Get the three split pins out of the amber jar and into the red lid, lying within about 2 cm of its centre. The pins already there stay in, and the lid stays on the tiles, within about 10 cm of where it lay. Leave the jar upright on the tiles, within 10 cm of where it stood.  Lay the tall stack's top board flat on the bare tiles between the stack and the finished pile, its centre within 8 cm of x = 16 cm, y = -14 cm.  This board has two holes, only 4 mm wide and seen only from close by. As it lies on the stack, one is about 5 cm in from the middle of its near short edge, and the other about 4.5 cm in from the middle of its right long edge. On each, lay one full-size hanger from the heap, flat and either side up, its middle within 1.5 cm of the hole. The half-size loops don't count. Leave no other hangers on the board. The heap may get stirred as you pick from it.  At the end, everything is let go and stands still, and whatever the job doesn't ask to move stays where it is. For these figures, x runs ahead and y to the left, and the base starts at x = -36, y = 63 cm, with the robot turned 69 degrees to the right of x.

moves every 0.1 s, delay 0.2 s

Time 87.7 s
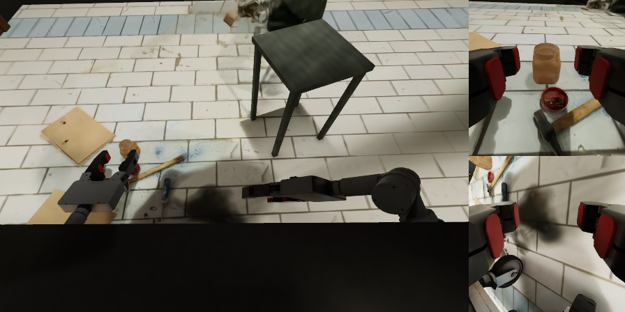C559 R522696324439576521579561508106e612628237 L375705373500536593600500499106e372623214 E500560

hold
hold
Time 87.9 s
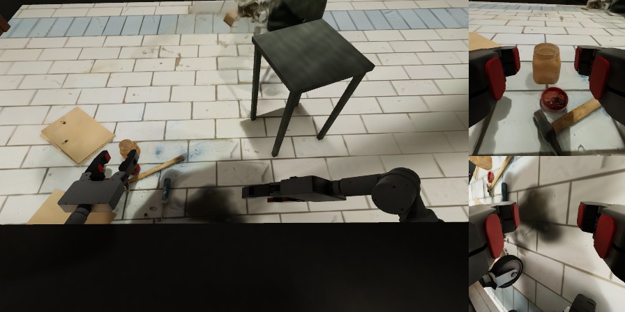C559 R522696324439576521579561508106e612628237 L375705373500536593600500499106e372623214 E500560

done
